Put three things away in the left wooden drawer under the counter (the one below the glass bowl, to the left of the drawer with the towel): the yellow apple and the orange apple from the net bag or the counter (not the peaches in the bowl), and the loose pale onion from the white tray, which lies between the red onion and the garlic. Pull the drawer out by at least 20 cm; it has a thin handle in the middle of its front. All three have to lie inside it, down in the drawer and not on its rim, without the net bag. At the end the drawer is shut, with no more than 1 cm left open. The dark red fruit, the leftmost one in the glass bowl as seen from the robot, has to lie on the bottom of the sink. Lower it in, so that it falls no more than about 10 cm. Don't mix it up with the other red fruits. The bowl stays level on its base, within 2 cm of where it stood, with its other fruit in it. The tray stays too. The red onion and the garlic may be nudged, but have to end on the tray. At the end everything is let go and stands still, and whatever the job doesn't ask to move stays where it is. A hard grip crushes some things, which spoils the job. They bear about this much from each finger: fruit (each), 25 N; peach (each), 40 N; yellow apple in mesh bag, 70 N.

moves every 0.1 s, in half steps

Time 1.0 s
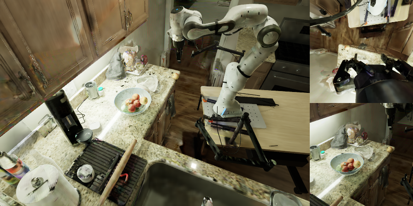C545 R545659521518597518483521404088e651592487

R494520487502492502460
R488542474503486505460
R478582450507470507460
R474612430510460510460
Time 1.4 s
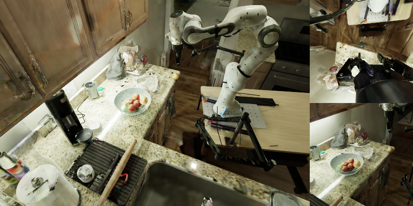C545 R542666516514597520489521403060e651592487

R472634418512450512465
R474642414516446515474
R476644417515444517484
R478644417515442517494
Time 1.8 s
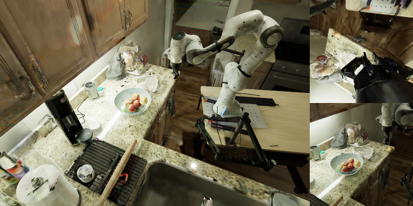C545 R535687502501596527512527404029e651592487

R476644419515442517500
R472644418515442517500
R466646415516442515500
R463650410514444515500
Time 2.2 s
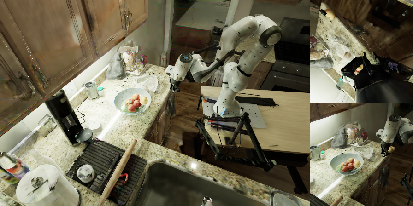C545 R531708490484593533536537414030e645592486

R461652408512446514500
R460654406510448514500
R457656407510448512500
R455654407508450512500
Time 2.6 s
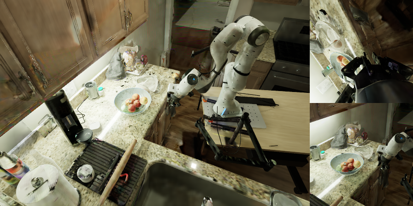C545 R527729477467588534556547431030e626592484

R460614428503466509500
R449616420501464508500e332550519
R442624413502460511500
R433638407507456516500
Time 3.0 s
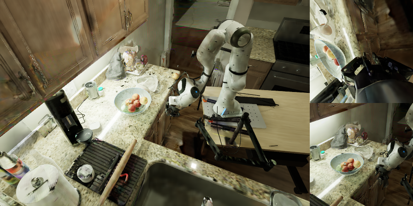C545 R523746467456585529566552446030e604598486

R427652404511458518500
R414654412516464523500
R404652420519472530500
R397642437521480532500
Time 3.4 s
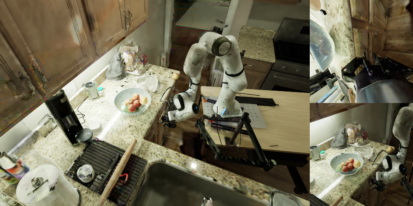C545 R513766456442577527568564465030e582613484

R393634451520486534500
R399616472516490527500
R404600489511494520500
R418576504504496513500
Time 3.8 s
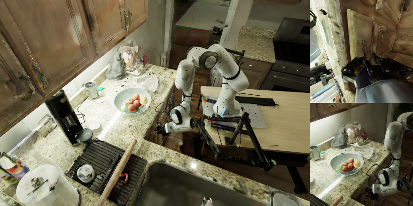C545 R501782452432567530562574475030e567631478

R427556512503498509500
R446530509501500506500
R465514504
R478504496
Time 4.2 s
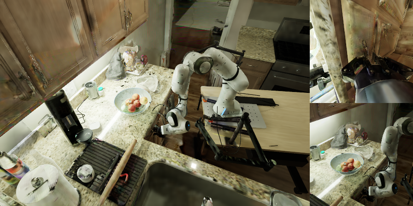C545 R495788454431565531560576474030e564638478

R486498498
R490496498
R490496498
R492498499
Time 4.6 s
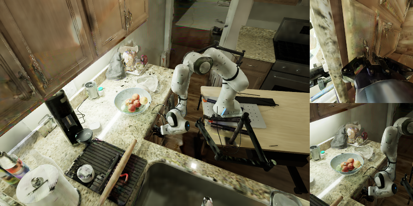C545 R494788454430565530560576475030e563639478

R494498499
hold
hold
hold
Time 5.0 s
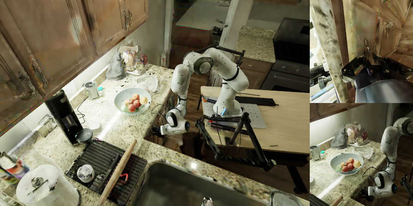C545 R493788454430564530560576475030e563639478

hold
hold
hold
R500500502500500500470
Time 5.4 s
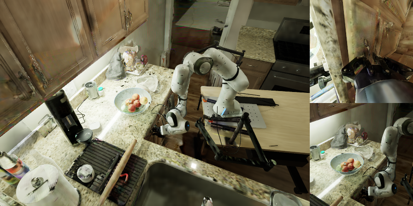C545 R493788453430564530560577475028e563639478

R502500500500500500470
R524500492500500500473
R546500482500500500483
R585502466497500493489
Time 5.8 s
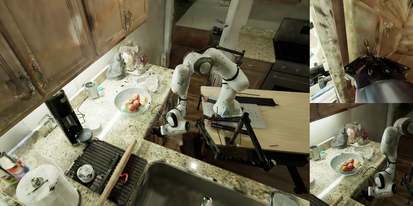C545 R494788453429564530559577476011e564638477

R622502450494500487489
R657502436490500478489
R680502426487500471490
R693504420484500467490
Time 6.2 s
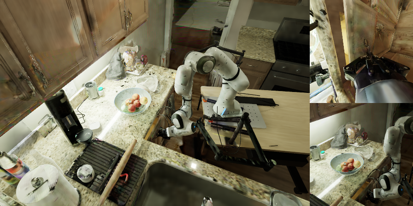C545 R508788447433568529563573475010e566635475

R695504420482500464490
R691504420482500464490
R688504423482502464490
R682504424482502464490
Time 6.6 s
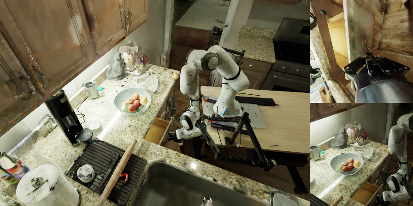C545 R530788438442578525572563471009e569631473

R680502426482502464490
R657502436485502469491
R636502445486502473491
R596502462489502480491
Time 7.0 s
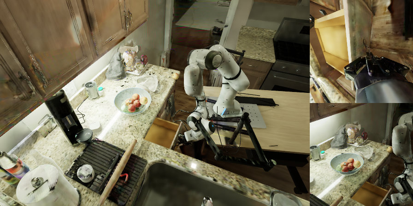C545 R547788431451585521578553468009e571628471

R563502475493502484491
R539502485494502489491
R528502489495502491491
R526502490495502491491
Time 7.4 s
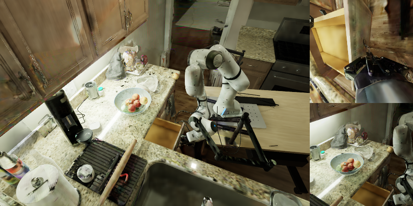C545 R551788429453586519580551468009e571628470

R526502490495502491491
R524502490495502491491
R524502490495502491491
R524502492495502493491
R522502492497502493491
R522502492497502493491
R522502492497502493491
R522502492497502493491
R522502492497502493491
R522502492497502493491
R522502492497502493491
R522502492497502493491
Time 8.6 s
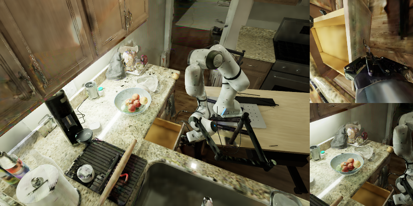C545 R552788429454587519580550467008e571628470

R522500492497502493516
R522500492497502493516
R537482486497502493516
R543460485499502496507
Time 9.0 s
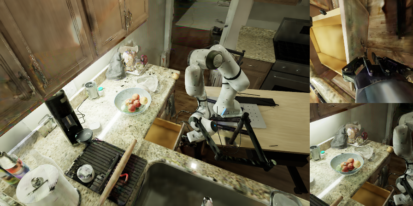C545 R554789428456588518581547466025e572627471

R547420508500512498500
R553384534502520500500
R540356582506536503500
R520340629509546508500
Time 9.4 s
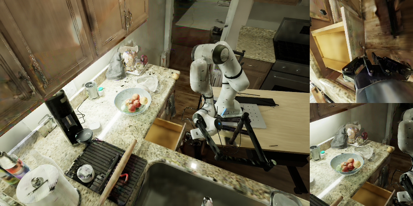C545 R562778429462590524577544455025e580618472

R493336665508554510500
R480338683508556510500
R466348691503556509500
R458354692500556510500
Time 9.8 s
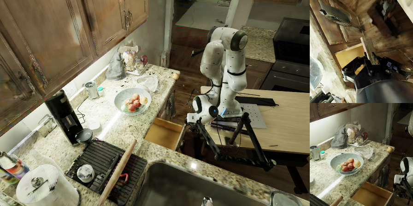C545 R559760450472590535560544434025e601600480

R446366690494554509500
R437376688490552510500
R431386685484550509500
R429394683483550507500
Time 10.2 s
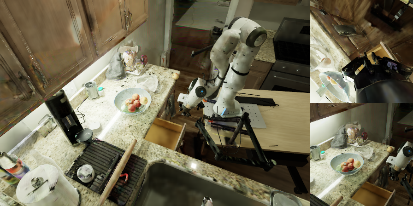C545 R549744475481592535537540416025e624592482

R434402679481550505500
R437408672479552502500
R446416671477552502500
R447422673478554498500
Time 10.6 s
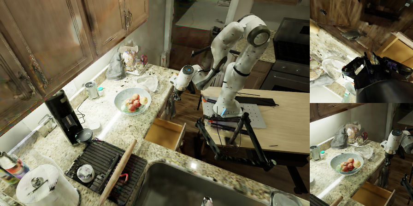C545 R538731500488595528509529405025e633591486

R460432682478554496500
R468440683479556492500
R482454686477556492500
R490468687475558490500
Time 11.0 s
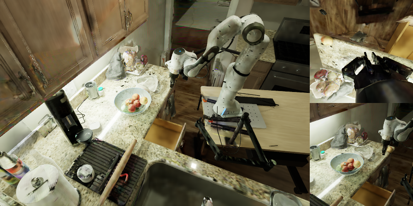C545 R533721527494598519480518404025e632591491

R501482689476558488500
R511492691476556488500
R522504689476556488500
R530512686476554488500
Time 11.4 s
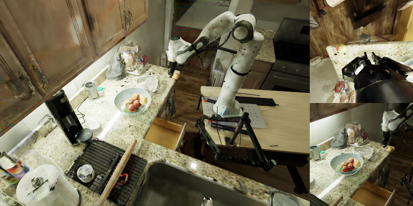C545 R536718555501600509451508413025e624593498

R539518685476554488500
R543522684476552488500
R543524674476548488500
R540524663477546490500
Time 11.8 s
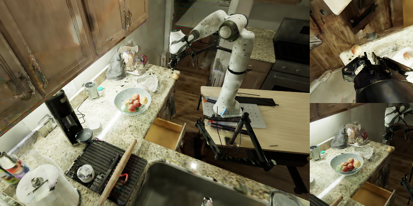C545 R543720582505600498428502430025e614596508

R530520629481536491500
R521516599483526493500
R508510556487514494500
R499504526489506496500
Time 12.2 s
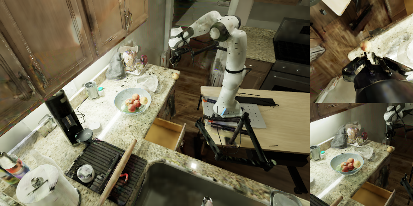C545 R547723597507599492419501442025e607601517

R499500508492500497500
R500498500492498499500
R505496497494498499500
R505496495492498499500
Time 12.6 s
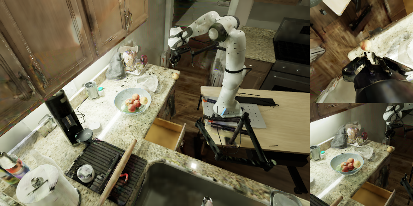C545 R546723597507599490418500442025e605602518

R505498497
R504500501
R504502503
hold
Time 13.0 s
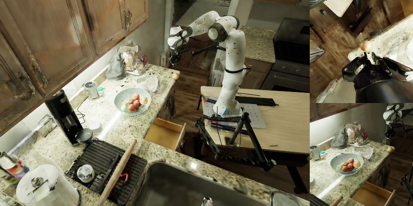C545 R547722597508599488419499442025e605602519

hold
hold
hold
hold
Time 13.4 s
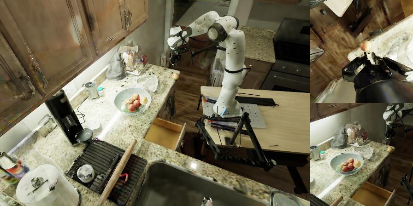C545 R546723597508599488419499441025e605603519

hold
hold
hold
R500498500502502500540
R500500500502500500540
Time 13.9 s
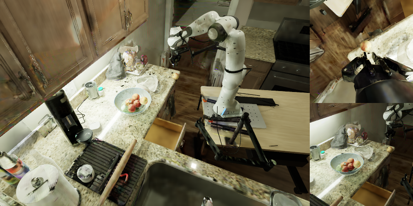C545 R546723597508599488419499441032e605603519

R505524493502500500540
R510548488502500500540
R516586480502502500536
R521616475502502500527
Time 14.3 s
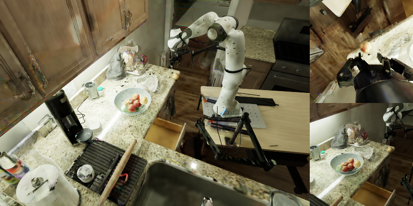C545 R547728596508599488419499442069e604604520

R520628477502500500517
R518628479502500500508
R513608486
R510590490
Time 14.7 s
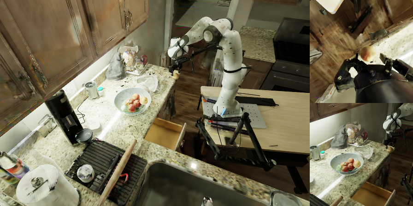C545 R550746592509599487418500442081e599608523

R507556495
R504528499
R504510501
hold
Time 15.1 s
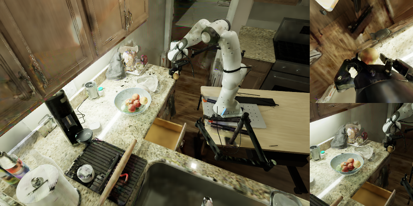C545 R550751592509599487418500442081e597610525

hold
hold
hold
R505500497
